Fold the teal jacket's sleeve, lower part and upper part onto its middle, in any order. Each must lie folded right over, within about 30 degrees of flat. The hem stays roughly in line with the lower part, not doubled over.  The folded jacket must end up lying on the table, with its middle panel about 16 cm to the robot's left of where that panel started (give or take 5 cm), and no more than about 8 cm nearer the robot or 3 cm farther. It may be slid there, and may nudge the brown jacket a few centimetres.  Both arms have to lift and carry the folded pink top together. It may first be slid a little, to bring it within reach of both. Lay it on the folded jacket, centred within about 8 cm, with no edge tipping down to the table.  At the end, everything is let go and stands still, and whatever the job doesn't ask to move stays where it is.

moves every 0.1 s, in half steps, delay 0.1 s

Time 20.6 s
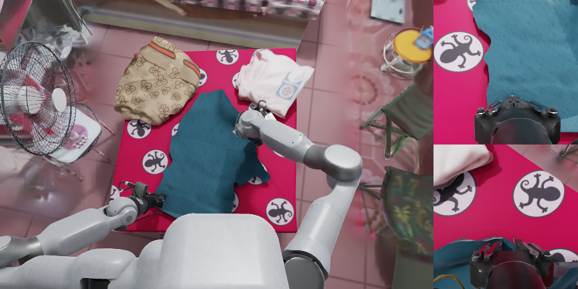C571 R545816362515598511548503412023e592701296 L445812299533589532589481459000e356697235

R480488489515494518500 L497508493
R479484491517494518500 L499508494
R479478491520492521500 L499508494
R479476491522490523500 L499508494
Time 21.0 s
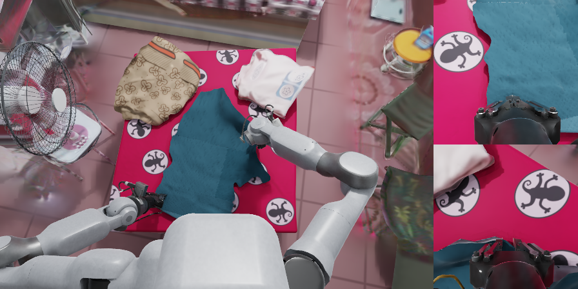C571 R545813363503597525549520415021e602699289 L445813299533589532589481459000e356697235

R478474487522486521504 L499508494
R479474485524482522500 L499508494
R477474483524480522500 L499508494
R478474479522478519500 L499508494
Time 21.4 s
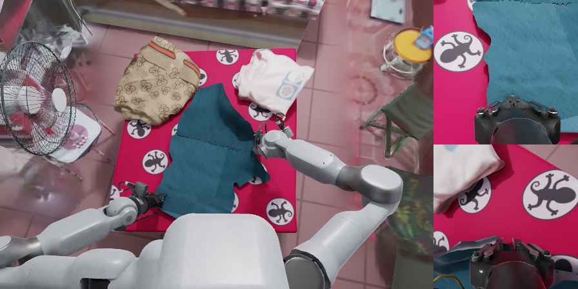C571 R545808363486590542552543426020e612694279 L445813299533589532589481459000e356697235

R477476476523476517504 L499508494
R477476474523474515500e528468467 L499508494
R476478470522472513500e522468474 L499508494
R474480468520470511500 L499508494
